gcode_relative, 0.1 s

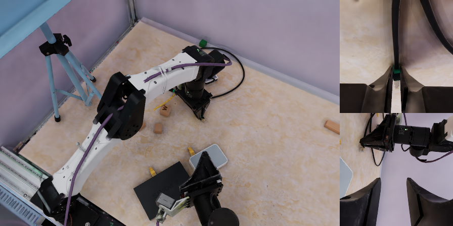R 280 23 135, 65 75 -15, 10 12 99, 39. L 465 117 13, 1 0 -100, 94 -35 0, 10. Camera 65 -2 762, 41 24 -88, 50 -86 0

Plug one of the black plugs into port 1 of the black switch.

T1 G91 G1 X0.0 Y0.0 Z0.0 A0.0 B0.0 C0.0 S40.0
T2 G91 G1 X0.6 Y-0.3 Z7.8 A-0.1 B-0.1 C0.1 S0.0
